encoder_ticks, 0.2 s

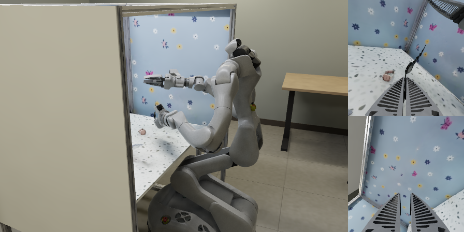R joints -85 -3 12 -141 82 -41 -16, 564 -110 354, 90 43 8, 30 -46 -84, 25. L joints 84 51 18 -136 -63 27 7, 458 -25 127, 62 -70 -36, -61 -71 34, 3. Camera -299 1606 812, 34 -87 -34, -93 -37 0
1076,2018,2182,442,2987,1583,1861,25,3005,2623,2252,499,1336,2360,2129,3

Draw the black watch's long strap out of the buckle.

1076,2018,2182,442,2987,1583,1861,26,2930,2591,2249,512,1177,2491,2208,0
